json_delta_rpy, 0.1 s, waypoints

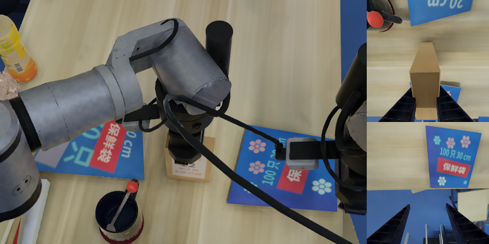R 389 -233 206, -1 0 -100, 100 0 -1, 68. L 448 19 130, -1 0 -100, 100 0 -1, 30. Camera 136 -10 884, 44 6 -90, 14 -99 0

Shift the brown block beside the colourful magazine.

{"right": {"position": {"x": -0.8, "y": -0.3, "z": 0.0}, "rotation": {"roll": 0.1, "pitch": -0.5, "yaw": 0.1}, "grip": 0.67}, "left": {"position": {"x": -0.3, "y": -0.3, "z": -0.2}, "rotation": {"roll": 0.0, "pitch": 0.0, "yaw": -0.1}, "grip": 0.67}}
